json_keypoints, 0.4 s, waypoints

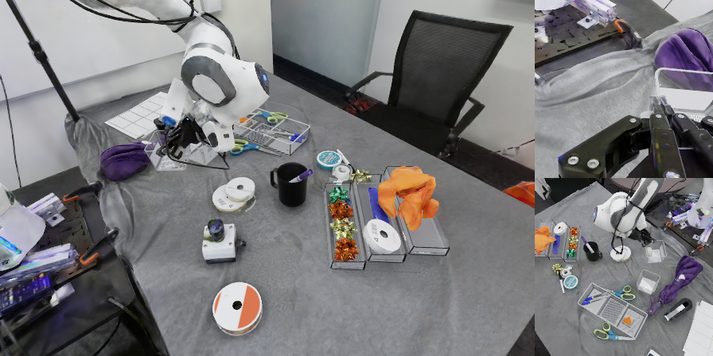R 386 -41 162, -61 54 -58, 60 79 11, 3. Camera 269 -715 621, 40 62 -68, 81 -58 -5
{"arm": {"points": [459.5, -105.8, 231.0, 379.3, -49.6, 160.7, 393.0, -31.5, 163.3]}}

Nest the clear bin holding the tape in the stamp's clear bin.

{"arm": {"points": [573.9, -62.4, 295.5, 530.3, -22.3, 190.7, 545.5, -9.2, 191.3]}}
